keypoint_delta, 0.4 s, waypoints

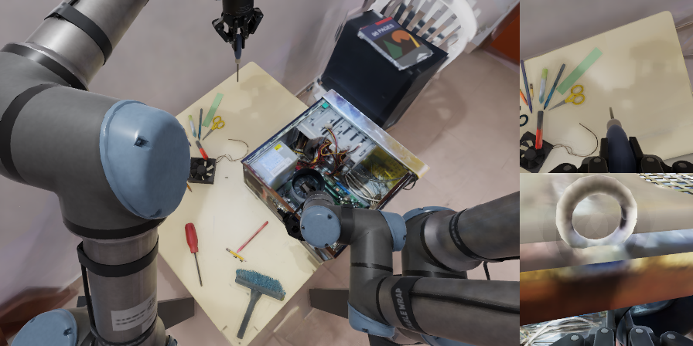R 199 765 256, 23 84 49, -68 -22 70, 10. L -46 547 626, -4 100 4, 89 2 45, 22. Camera 886, 3 92 39, 100 -3 0

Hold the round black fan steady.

R500500500493498507507502493 L526656491407484527459484532
